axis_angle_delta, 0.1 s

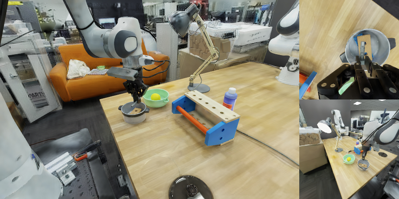R 428 229 106, 0 0 -100, -41 91 0, 18. Camera 161 -336 451, 45 75 -49, 84 -53 -5

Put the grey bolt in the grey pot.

position: 0.1 1.4 -1.0; rotation: -0.12 0.89 -0.45 0.8; gripper: 0.0
